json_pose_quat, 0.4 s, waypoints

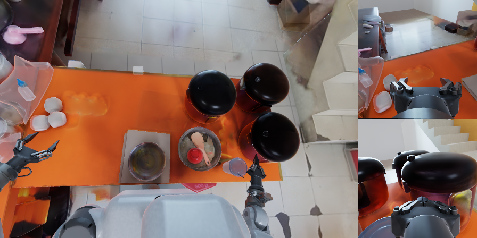R 229 -527 166, 90 -30 -30, -34 -94 -9, 0. L 299 454 258, 77 -30 -56, -37 -93 -3, 89. Camera 154 25 1076, 28 -14 -95, -1 -99 15
{"right": {"position": [0.229, -0.527, 0.166], "rotation": [0.069, 0.790, -0.165, 0.586], "gripper": 0.000}, "left": {"position": [0.299, 0.454, 0.258], "rotation": [0.078, 0.866, -0.174, 0.462], "gripper": 0.089}}

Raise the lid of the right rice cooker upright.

{"right": {"position": [0.235, -0.533, 0.167], "rotation": [0.068, 0.789, -0.163, 0.589]}}
